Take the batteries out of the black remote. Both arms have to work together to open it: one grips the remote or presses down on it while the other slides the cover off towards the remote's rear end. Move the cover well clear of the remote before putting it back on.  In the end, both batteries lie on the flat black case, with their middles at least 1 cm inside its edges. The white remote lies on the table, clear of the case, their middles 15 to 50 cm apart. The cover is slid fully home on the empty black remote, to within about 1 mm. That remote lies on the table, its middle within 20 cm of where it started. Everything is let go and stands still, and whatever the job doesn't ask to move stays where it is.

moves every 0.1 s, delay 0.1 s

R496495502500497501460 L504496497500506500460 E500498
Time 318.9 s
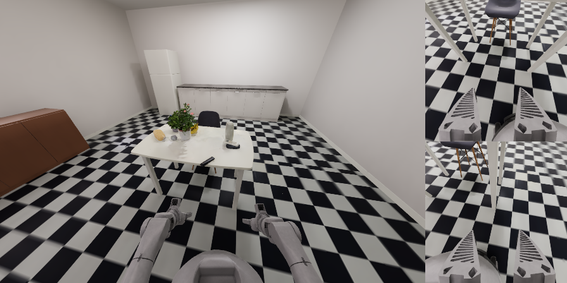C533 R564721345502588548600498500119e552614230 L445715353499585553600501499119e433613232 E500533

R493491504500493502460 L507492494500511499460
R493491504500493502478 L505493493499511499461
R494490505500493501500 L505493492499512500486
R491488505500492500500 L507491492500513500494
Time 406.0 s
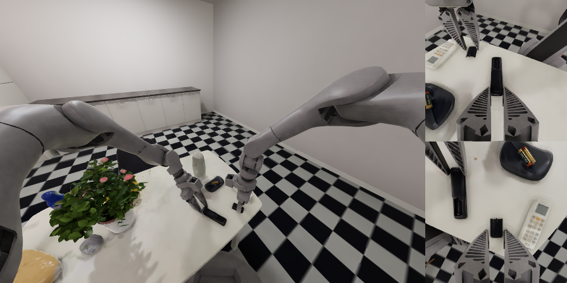C533 R536671341500600499549501587044e586526318 L487671340547584475452500412034e426528321 E500533

R498504502
R498504503
R499504503
R499503502
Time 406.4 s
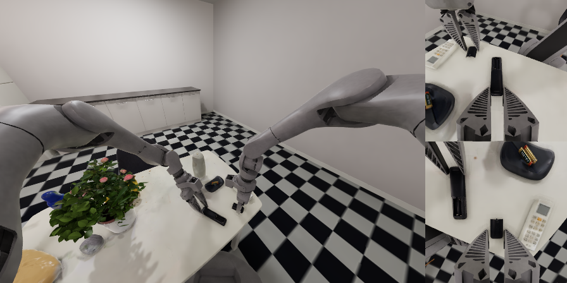C532 R536672341500600499549501587044e586527318 L487671340547584475452500412034e426528321 E500533

R498503502
R498503502
R498502503
R498502503
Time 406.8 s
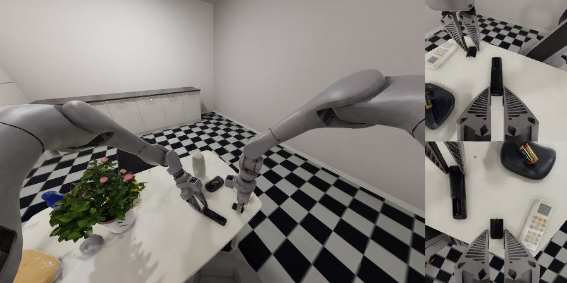C532 R536672341500600499549501587044e586527318 L487671340547584475452500412034e426528321 E500533

R498502503
R499501502
R499500501500500500495
R500500501500501500495
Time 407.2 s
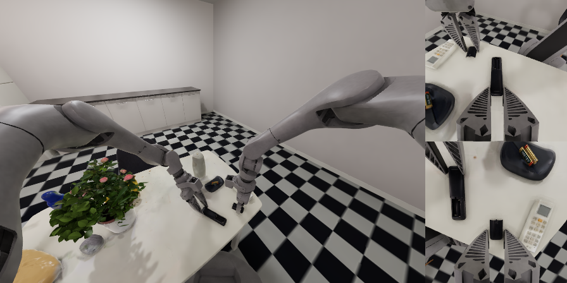C532 R536672342500600500548500588044e585528318 L487671340547584475452500412034e426528321 E500533

R500500500500501500492
R499501499500500500492
R499500498499500500492
R499500498499500500492
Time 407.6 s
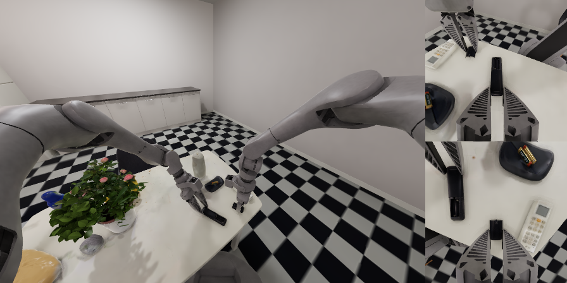C532 R536672342500600500548500587034e585528318 L487671340547584475452500412034e426528321 E500533

R499500499500500500495
R500500499500500500495
R500500498500500500506
hold
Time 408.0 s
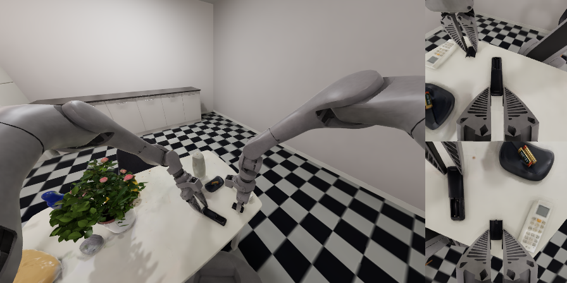C532 R536672342500600500548500587033e585528318 L487671340547584475452500412034e426528321 E500533

hold
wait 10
R500494500
R500488500
R501490503
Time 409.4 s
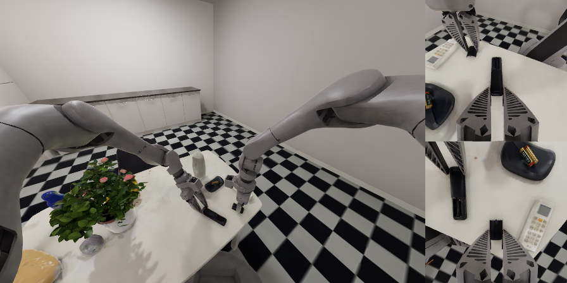C532 R535671341500600500549500587033e586527318 L487671340547584475452500412034e426528321 E500533

R500490503
R500487502
R501485502
R501490502
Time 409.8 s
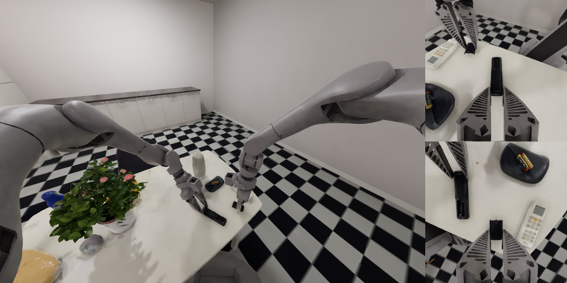C532 R535666342500600500549500587033e586524318 L487671340547584475452500412034e426528321 E500533

R501496502
R501498501
hold
hold
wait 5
